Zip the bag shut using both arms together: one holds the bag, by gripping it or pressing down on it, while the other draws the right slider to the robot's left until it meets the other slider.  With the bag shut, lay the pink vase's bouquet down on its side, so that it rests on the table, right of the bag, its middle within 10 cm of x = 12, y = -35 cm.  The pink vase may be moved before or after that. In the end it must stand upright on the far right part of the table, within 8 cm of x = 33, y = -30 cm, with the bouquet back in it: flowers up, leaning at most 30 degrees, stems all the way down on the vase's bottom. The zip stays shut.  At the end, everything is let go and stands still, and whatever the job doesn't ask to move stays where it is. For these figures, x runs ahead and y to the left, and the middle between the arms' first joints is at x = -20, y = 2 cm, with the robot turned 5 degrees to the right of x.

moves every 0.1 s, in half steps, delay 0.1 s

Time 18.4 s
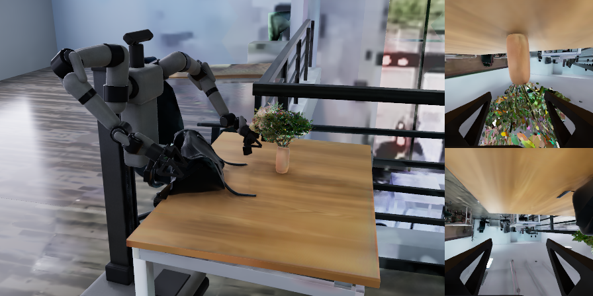C520 R465652622584554491510500599089e369562637 L550672746571525434568499573089e469601812

hold
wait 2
L518504484499500498500
L535506470
L543508457496500498500
L539512455
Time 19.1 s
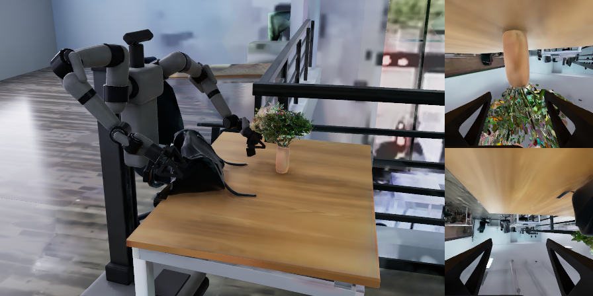C520 R464653622584554491510500599089e369562637 L555673743572523434568499573089e471604810

L537510459497502500500
L533510461
L531506465
L527506468
L527502468
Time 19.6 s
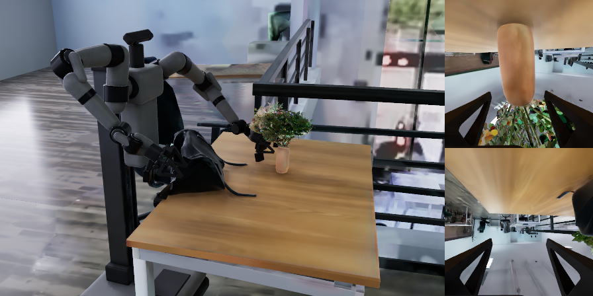C520 R464653622584554491510500599089e369562637 L564675734571522433569500573089e475612803

L529500472
L518498480499500498460
L506498491499500498460e511494487
L500502500500500500460e507490493
L500500500501500502460
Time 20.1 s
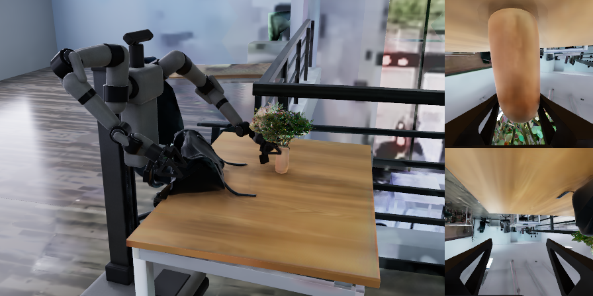C520 R464653622584554491510500599089e369562637 L568675730571521433569498572057e478615799

L502500499500498503460
L501500502500498503460
L501484502
L501466502
L502450499
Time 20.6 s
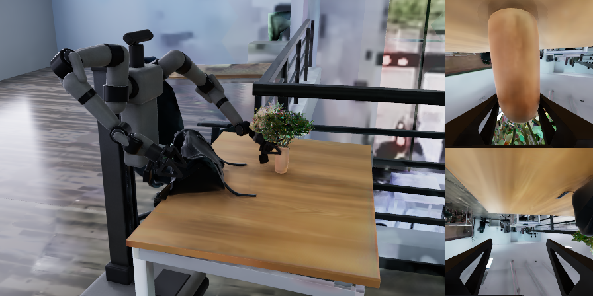C520 R464653622584554491510500599089e369562637 L567675729570523432569500572057e478613799

L510440503
L514448502498498494490
L512468499
L507486500
L506486498
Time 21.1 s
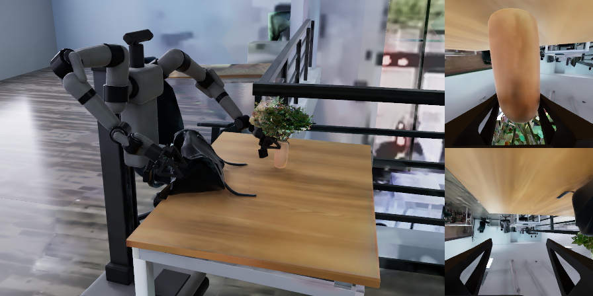C520 R464653622584554491510500599089e369562637 L567669729570523432570500572057e477608802

L507486500
L507486500
L506486498
L506488498
L504490499
L502496499
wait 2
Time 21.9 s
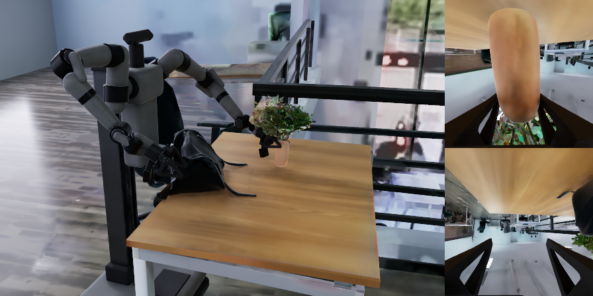C520 R464653622584554491510500599089e369562637 L567668729570522432569500572057e478608801

L492498476
L486498453500504500490
L476502433500508500490
L472506424503510500490
L474506433501510502490
L475504434500510500490
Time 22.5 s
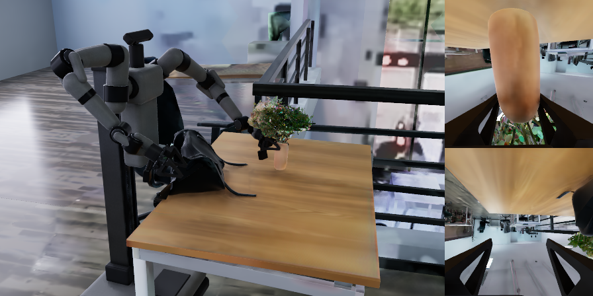C520 R464653622584554491510500599089e369562637 L564667718569521431571500570057e479609799

L475502432502510499490
L470506421503512500490
L477504440501510502490e514498472
L479502444500508500490e516496471
L483498438502508499490
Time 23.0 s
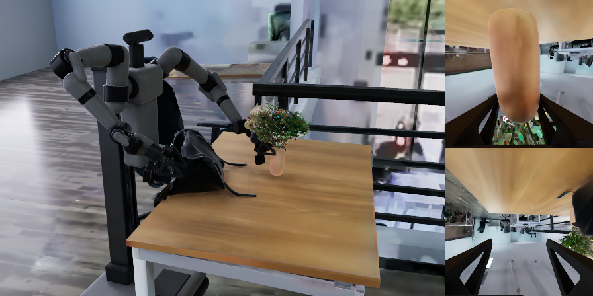C520 R464653622584554491510500599089e369562637 L558667703563522425576500564057e482611794

L481498425502508499490
L481502442500508500490
L477506445502510499490
L475510439503510500490e515500462
L473512428503510500490e518498453
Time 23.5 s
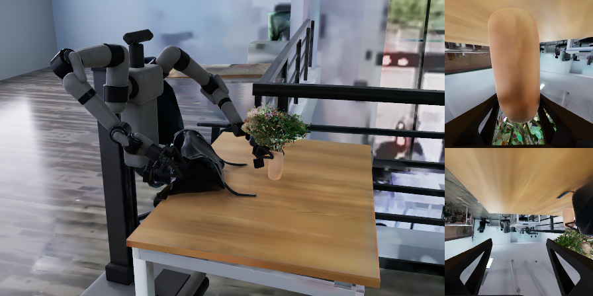C520 R464653622584554491510500599089e369562637 L555666689559521422580500561057e484612787

L479498441500508500490
L482492441499508498490
L482500437502508499490
L473508426501510502490
L477504445500508500490e512492455
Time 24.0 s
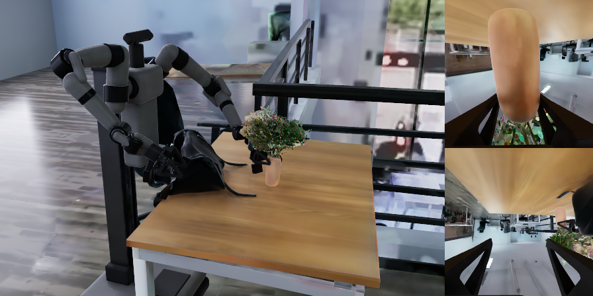C520 R464653622584554491510500599089e369562637 L550667675554522419583500556057e487612778

L479502444500508500490e512488452
L483500438502508499490
L479496424502508499490
L477498440500508500490
L478500442500508500490
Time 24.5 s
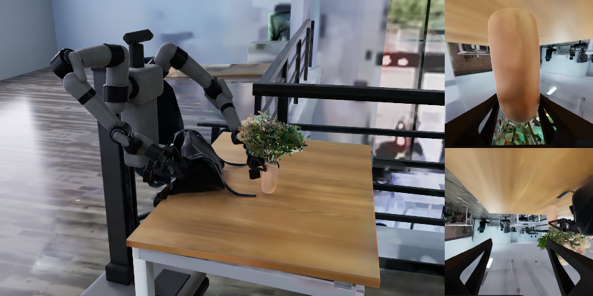C520 R464653622584554491510500599089e369562637 L545667660549522416587500550057e489612767

L480502438502510499490e503496443
L473506426502510499490e502496432
L470496438499510498490
L469494436497512500490
L472502434500512500490
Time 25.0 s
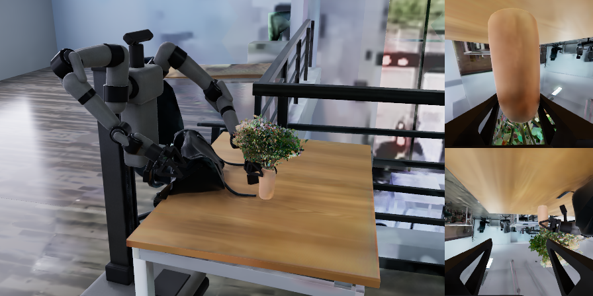C520 R464653622584554491510500599089e369562637 L541667646545521413589499546057e489613756

L471504425501512502490e490502428
L471504442501510502490e491494443
L467498437500510500490
L471500432500510500490
L470502428500510500490
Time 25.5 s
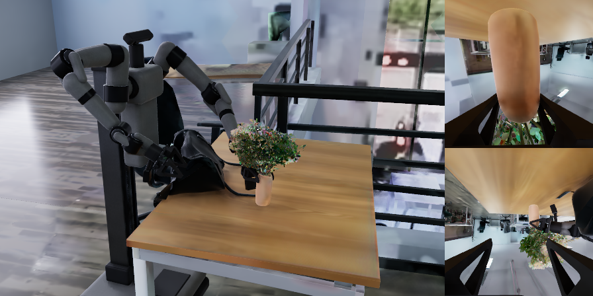C520 R464653622584554491510500599089e369562637 L537667632540522411591499541057e487613742

L462514427500510500490
L461522429501506502490e457506410
L463530445e455504414
L470528462498506501490
L480532480
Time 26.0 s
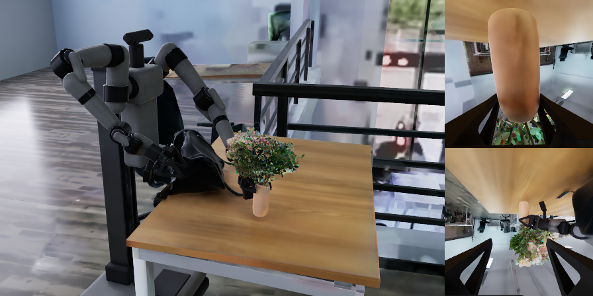C520 R464653622584554491510500599089e369562637 L533671619538522410592499539057e480615725

L479540491502502503490
L473530493
L479512491
L485506493
L489508495
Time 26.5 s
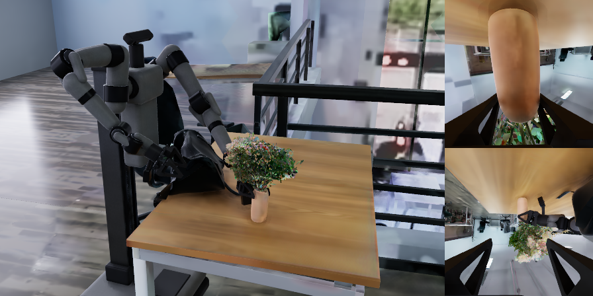C520 R464653622584554491510500599089e369562637 L532675618538522410592499539057e475616718

L490508497
L489506495
L489506495
L492506499
L496506501
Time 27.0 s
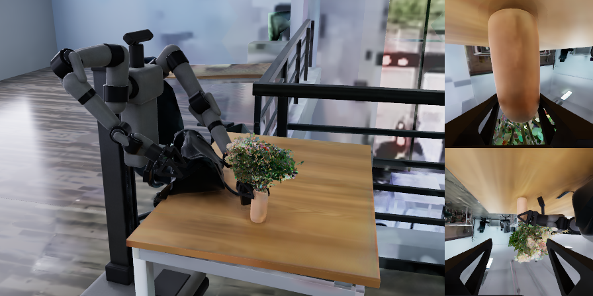C520 R464653622584554491510500599089e369562637 L531675617538522410592500539057e475616718

L497504500
hold
L500502503
L501502502
hold
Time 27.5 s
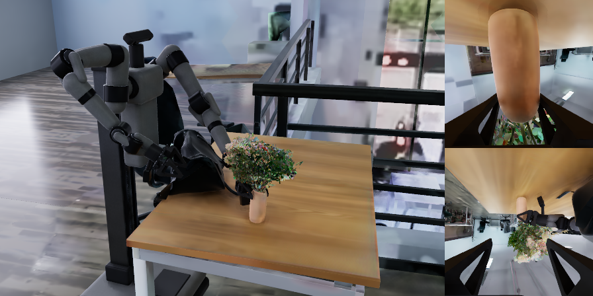C520 R464653622584554491510500599089e369562637 L531675617537522410593500538057e475616718

hold
L501504504
hold
hold
hold
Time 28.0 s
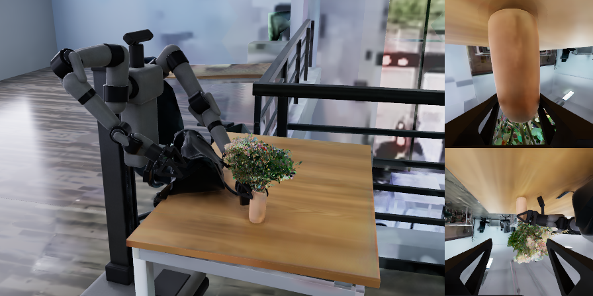C520 R464653622584554491510500599089e369562637 L530675617537522410593499537057e475616718

hold
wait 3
L501500502500500500533
L501500502500500500533
L500500500500500500529
L499498498499500498509
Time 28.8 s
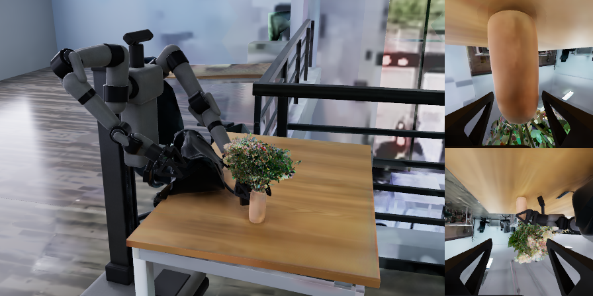C520 R464653622584554491510500599089e369562637 L531676617537522410593500538084e475616718

hold
hold
hold
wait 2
L490500527504502502500
L481500556507504503500
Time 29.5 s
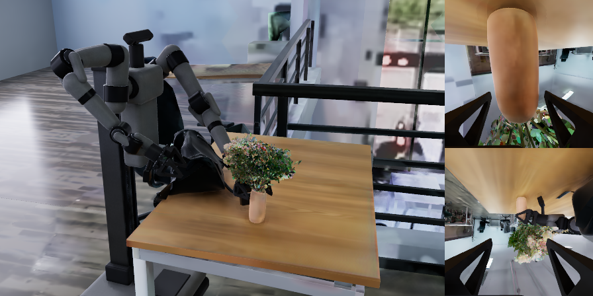C520 R464653622584554491510500599089e369562637 L529675617536522409593500537088e476616719

L494502556508500501500e552476586
L511510583511496502500e550468587
L505506583511496502500
L497498551507500500500
R528512502498500494500 L509486550507500500500
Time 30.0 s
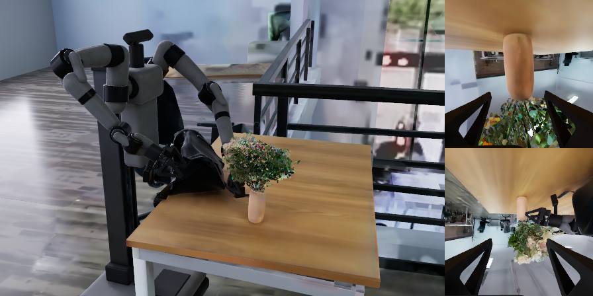C520 R464653622584554491510500599089e370563636 L524676630533528410594499534089e485609737

R554522503497500490500 L502478560510502503500
R557530508500498493500e559530455 L502480565512502503500
R560528508501498492500e550538459 L520480572514498502500
R546542509503500493500 L513474572514500502500
R537554513503500498500 L509472567514502502500
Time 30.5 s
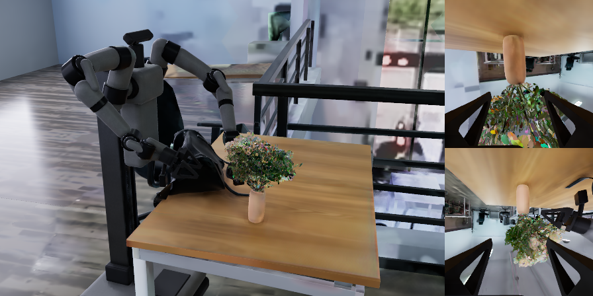C520 R477655622589545490510501599089e381568629 L523670643529535411595500531089e489598748

R560530508499500491500 L511468566514500502500e505446558
R571520506498500487500 L508462566515502504500e500446562
R561528510500498490500 L510460562512502503500
R550530508501498492500 L513454559511502502500
R552524504500500490500 L508452559512502503500
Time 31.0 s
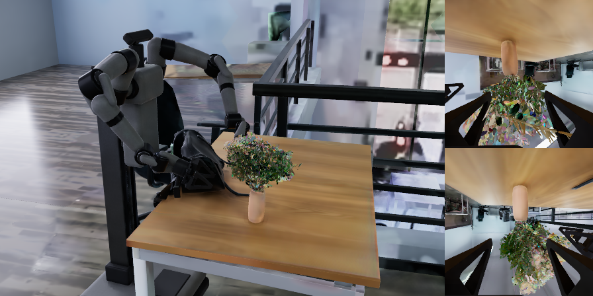C520 R490663623592539491509501600089e394577624 L525662658527546415595499530089e490584761

R548522502500500490500 L507456557512502503500
R547522503501500492500 L508460559514502502500
R543520501501500492500 L504464554512502503500
R537516500500500493500 L504466546510500503500e483468537
R528514502501502494500 L504472536507500503500e486478535
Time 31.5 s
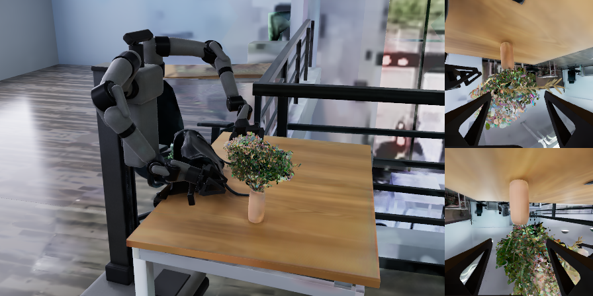C520 R501668623595531491509501600089e404586622 L526652671524555420596498528089e486572769

R516508501 L502484520
R520506500500500497500 L499494508
R522508496499500496500 L496498501
R524508500501500494500
R518510504
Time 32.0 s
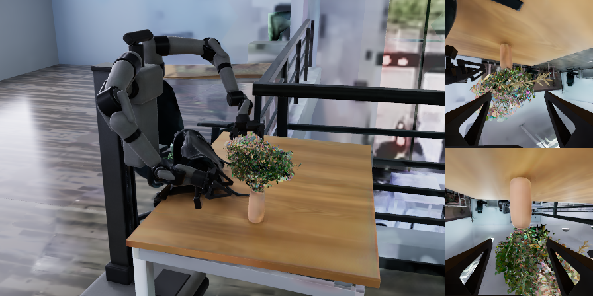C520 R506670622596528490510502599089e407591622 L527649674524557421596499529089e484569773

R517508503500500497500
R516504501
R514504502502500496500
R514504502
R513504501500500497500
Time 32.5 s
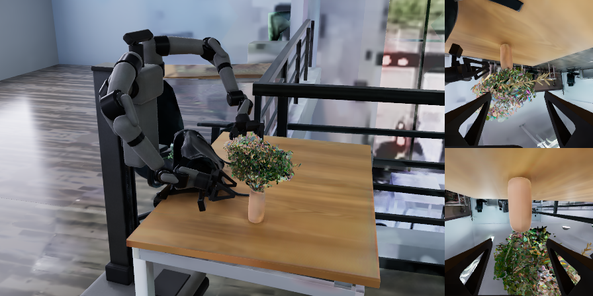C520 R509671622596526490510501599089e410594622 L526649675524557421596499528089e484569773

R511502502
R508500501
R506500501 Le503508508
Le501508509
hold
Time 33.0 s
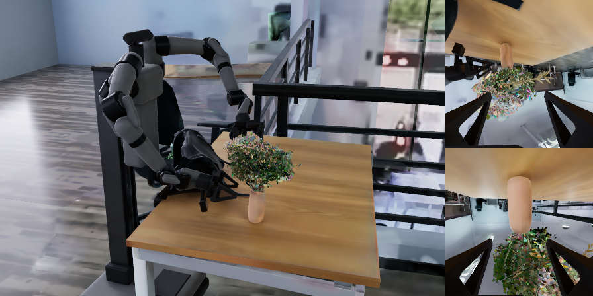C520 R510672622596525490510501599089e411595622 L526648674524556421596498527089e484569774

L501508504
L501504502
hold
hold
hold
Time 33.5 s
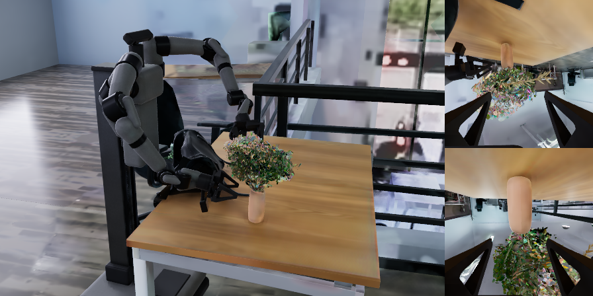C520 R510672622596525490510501599089e411595622 L526649674523557421596499528089e484570774

hold
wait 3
R524504500499500496500
R548508498500500493500
R561510503500500493494
R559514507501498494494
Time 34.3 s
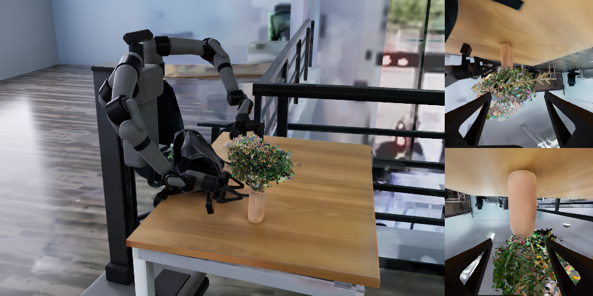C520 R517672620597521489511501599088e415599623 L526649674523557421596499528089e484570774

R550512504500498497493
R543510501
R540502501502500499495
R542496500499500496500
R524484502499500488492
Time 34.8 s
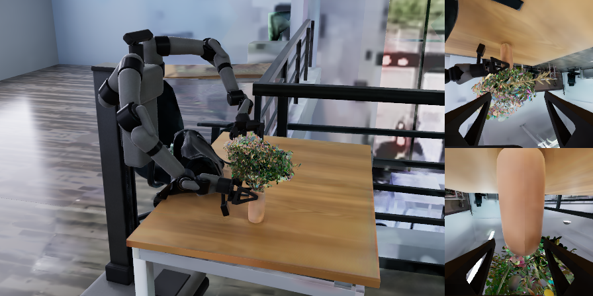C520 R529672619598517489511501599078e422605626 L526649674523557421596499528089e484570774

R509474506498498484494
R501466504497498482491
R501458502496500481495
R501472502496500488460
R500490500499500496460
